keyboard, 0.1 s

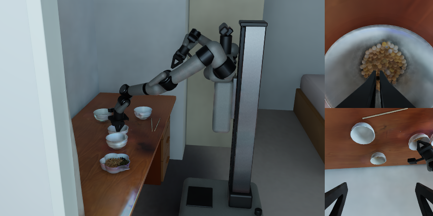R 66 475 2040, -56 83 0, -12 -8 -99, 89. L -253 802 1820, -10 98 16, 87 1 50, 5. Camera 845, 0 34 94, 100 0 0

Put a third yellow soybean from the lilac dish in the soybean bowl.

L> x3
